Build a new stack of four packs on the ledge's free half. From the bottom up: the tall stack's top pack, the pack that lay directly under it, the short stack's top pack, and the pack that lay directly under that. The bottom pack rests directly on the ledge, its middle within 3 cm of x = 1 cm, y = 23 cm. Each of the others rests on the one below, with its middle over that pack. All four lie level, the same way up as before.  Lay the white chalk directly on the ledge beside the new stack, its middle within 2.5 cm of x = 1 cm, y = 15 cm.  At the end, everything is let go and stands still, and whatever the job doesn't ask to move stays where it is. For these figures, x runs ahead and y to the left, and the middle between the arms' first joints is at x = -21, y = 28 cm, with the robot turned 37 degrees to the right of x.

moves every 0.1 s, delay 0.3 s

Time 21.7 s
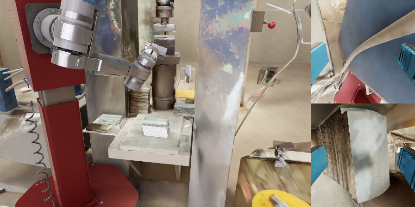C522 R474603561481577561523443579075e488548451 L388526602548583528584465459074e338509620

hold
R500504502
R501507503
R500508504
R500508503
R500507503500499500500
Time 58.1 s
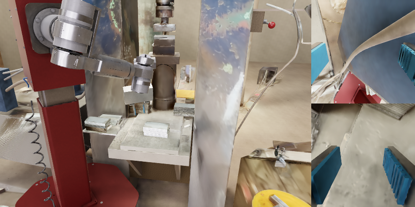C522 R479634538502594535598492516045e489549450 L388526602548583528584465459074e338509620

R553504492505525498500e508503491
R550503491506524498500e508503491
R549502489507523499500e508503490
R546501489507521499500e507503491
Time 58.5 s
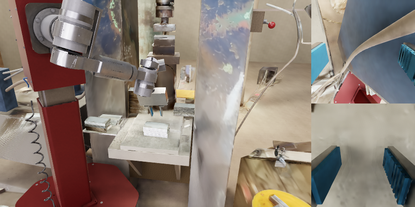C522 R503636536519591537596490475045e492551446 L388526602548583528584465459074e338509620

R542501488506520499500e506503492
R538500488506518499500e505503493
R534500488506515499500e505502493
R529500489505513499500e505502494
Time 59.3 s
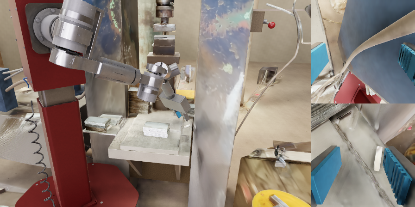C522 R536637527542583536567498426045e497553440 L388526602548583528584465459074e338509620

R502500499e500500500
hold
hold
hold
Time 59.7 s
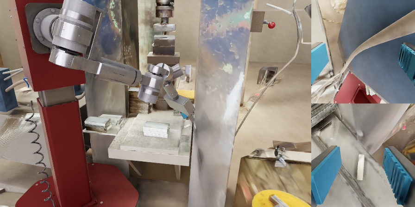C522 R542637524546582535561500421045e498553438 L388526602548583528584465459074e338509620

hold
R501501500500500500477
R501502500500501500477
R501503500500502500491
R500504500
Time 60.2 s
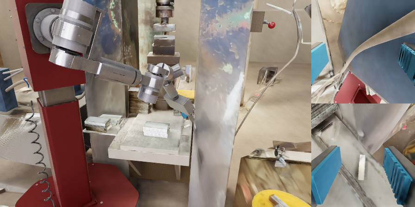C522 R542637524546582535560500420038e498553439 L388526602548583528584465459074e338509620

R500504500500502500500
R501504500
R501503500500502500500e493506502
R501503500e493507501
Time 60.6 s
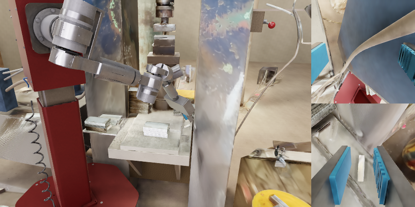C522 R542638524546582534559500419023e496554440 L388526602548583528584465459074e338509620

R500504500500502500500
R500504500
R500503500
R500503500
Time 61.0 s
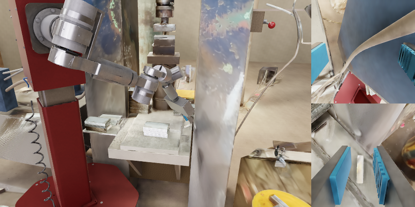C522 R543639524548582532556500417023e494556441 L388526602548583528584465459074e338509620

R500503500
R499504500
R499504500
R499503500
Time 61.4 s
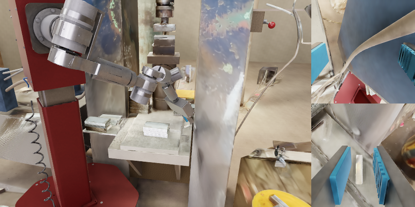C522 R543641524548582532555500417023e492556442 L388526602548583528584465459074e338509620

R499503500
R499504500
R499504500
R500503500
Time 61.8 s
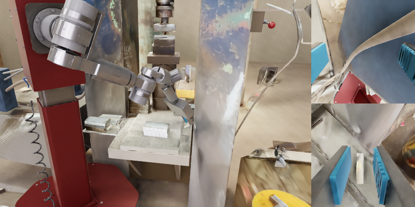C522 R543642524548582532555500417023e492557442 L388526602548583528584465459074e338509620

R500503500
R500503501
R499503501
R499503500
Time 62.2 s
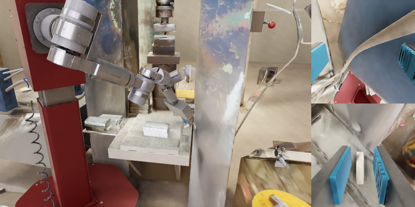C522 R542643524548582532555500417023e490557443 L388526602548583528584465459074e338509620

R500503500
R500503500
R500504500
R500504500
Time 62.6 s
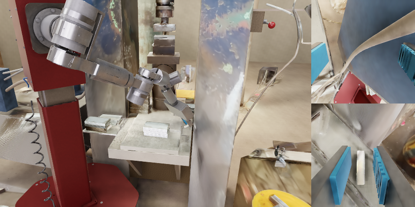C522 R542645524548582532555500417023e489557443 L388526602548583528584465459074e338509620

R499504500
R500503500
R500500500
R500500500
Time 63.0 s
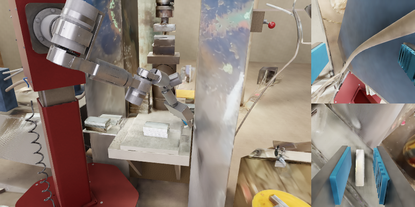C522 R542646524548582532555500417023e488558444 L388526602548583528584465459074e338509620

R497503497
hold
Re500500500
hold
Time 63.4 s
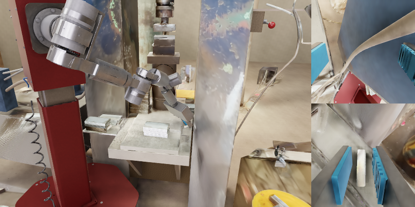C522 R542646525548582532556500417021e487558445 L388526602548583528584465459074e338509620

hold
hold
R500500500500500500485
R500499500500501500485
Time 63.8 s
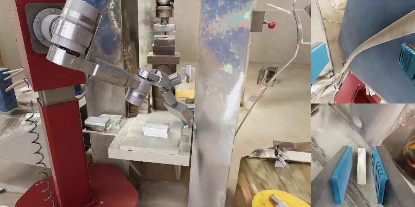C522 R542646525548582532556500417021e488558444 L388526602548583528584465459074e338509620

hold
hold
R497482497
R492464495
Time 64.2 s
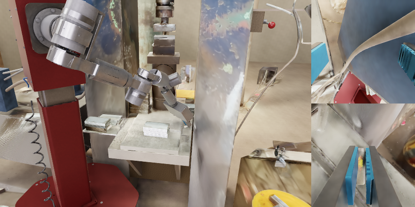C522 R542646524548582532555500417008e489558443 L388526602548583528584465459074e338509620

R499475495
R501493498
hold
hold
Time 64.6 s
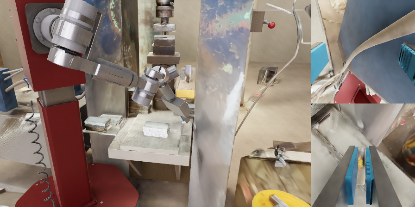C522 R539638524547582532555501417008e495556439 L388526602548583528584465459074e338509620

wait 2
R497498503500499499500e500500500
R488494512501495498500e500498501
R475489522503490497500e501496502
R460485529503485496500e502495503
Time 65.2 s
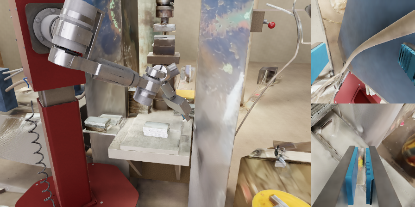C522 R539636523548582532555500417008e496556439 L388526602548583528584465459074e338509620

R446485532503481495500e501493505
R434487529503478496500e501492506
R423492521502476497500e501491506
R416497510501475497500e501491506
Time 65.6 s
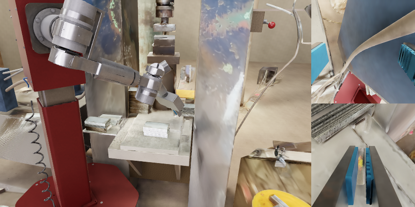C522 R526632533545578543569500427008e496554439 L388526602548583528584465459074e338509620

R412503497500474498500e501491506
R413509483498475500500e501491506
R419513471497477501500e500492506
R428514463496479502500e500493505
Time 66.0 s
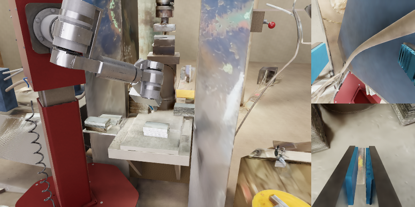C522 R492630540530575559590498456008e497551442 L388526602548583528584465459074e338509620

R440514459495481502500e500493504
R453513461495485502500e500495504
R467509468496489501500e499496503
R482505480497494500500e499498502
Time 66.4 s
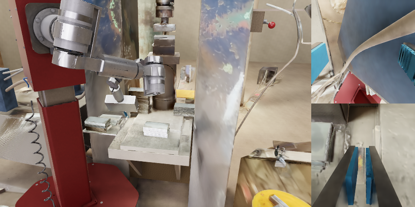C522 R458635527508579561599499489008e497548444 L388526602548583528584465459074e338509620

R494502493e500499501
hold
hold
hold
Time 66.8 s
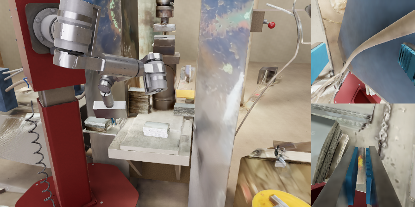C522 R446638516498582558600501502008e497546445 L388526602548583528584465459074e338509620

hold
R500501500
R500503500
R500504500e501517488
R500503500e501521484
R500504499
R500504500
R499504500e499516488
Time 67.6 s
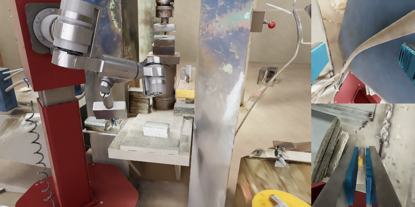C522 R445639516498582557600500504008e496549443 L388526602548583528584465459074e338509620

R500504500e498520484
R500504499
R500504500
R500504500e497512490
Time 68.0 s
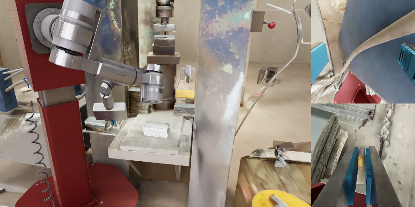C522 R445641516498582557600500504008e496555439 L388526602548583528584465459074e338509620

R500504500e497515488
R500504499
R500503500
R500504500
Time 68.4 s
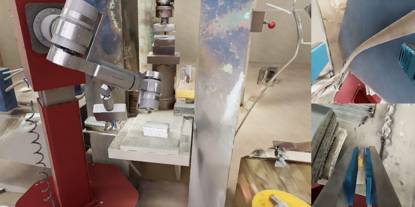C522 R445642516498582557600500504008e495559436 L388526602548583528584465459074e338509620

R500504500e497509492
R500504500e497510491
R499504499
R500504499
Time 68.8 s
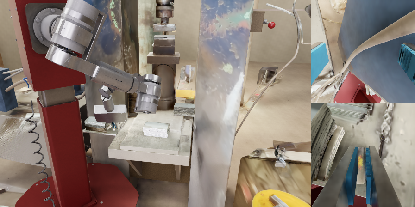C522 R446644516498582558600500503008e494561434 L388526602548583528584465459074e338509620

R500502500
R500502500
R500503500
R500504500e497506495
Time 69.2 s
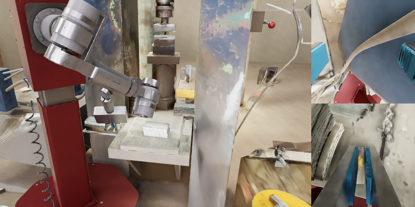C522 R446645516498582557600500503008e493564432 L388526602548583528584465459074e338509620

R500503500e497506495
R500504499
R500504500
R500504500
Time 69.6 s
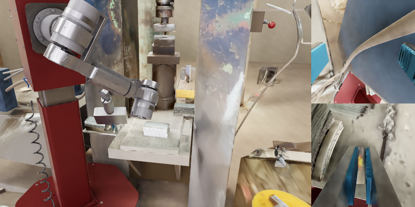C522 R446646516498582557600500503008e493565432 L388526602548583528584465459074e338509620

R500500500
R500500500
R500500500
R500499499
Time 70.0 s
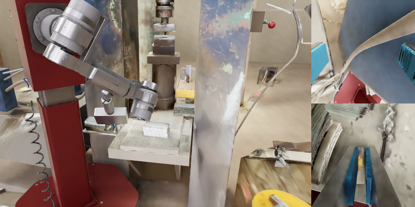C522 R446646517498581558600500503008e492566431 L388526602548583528584465459074e338509620

R500499499
R501499499
hold
R500500500500500500511
R499499500500500501511
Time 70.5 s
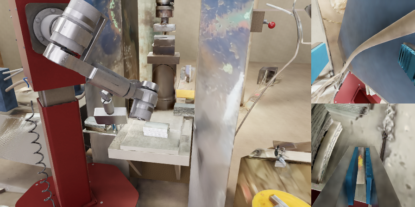C522 R446646516498582558600500503008e492566431 L388526602548583528584465459074e338509620

R500479497500500501505
R501459494
R501451495
R501451494
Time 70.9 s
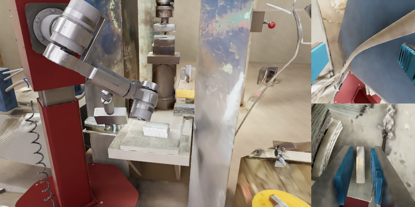C522 R446645515498582557600501503018e493565431 L388526602548583528584465459074e338509620

R501451489500500500540e508494495
R501452485500500500540e505500492
R500474490500501500533
R500494498500500500516
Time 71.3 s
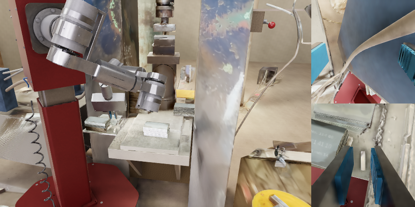C522 R446625513498582558600500503030e499559432 L388526602548583528584465459074e338509620

R500500500500500500505
hold
hold
hold
